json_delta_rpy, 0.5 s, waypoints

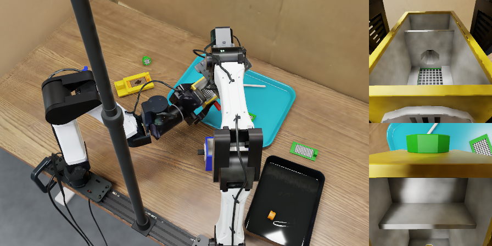R 392 -2 236, 38 26 -89, -30 -87 -38, 89. L 359 21 210, 95 -31 0, -29 -88 -38, 70. Camera -259 -285 1067, 48 29 -83, 51 -86 -1

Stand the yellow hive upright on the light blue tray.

{"right": {"position": {"x": -20.9, "y": -12.9, "z": 43.7}, "rotation": {"roll": -0.2, "pitch": 0.1, "yaw": -0.1}}, "left": {"grip": 0.33}}
